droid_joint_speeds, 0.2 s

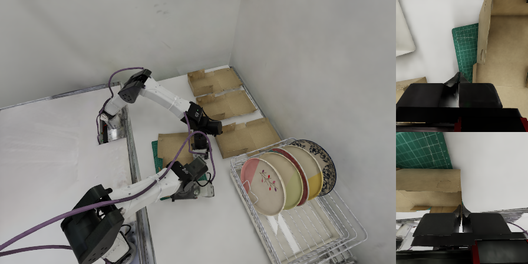R joints 26 97 60 -52 -2 40, 227 -165 52, 1 4 -100, -25 -97 -4, 2. L joints -34 135 104 -39 38 62, 377 -48 29, -13 -65 -75, -97 22 -3, 2. Camera 253 -375 825, 16 51 -84, 95 -30 0

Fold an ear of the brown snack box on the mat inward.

[0.00, 0.00, 0.00, 0.00, 0.00, 0.00, 1.00, 0.00, 0.01, 0.04, -0.05, -0.01, -0.01, 0.97]
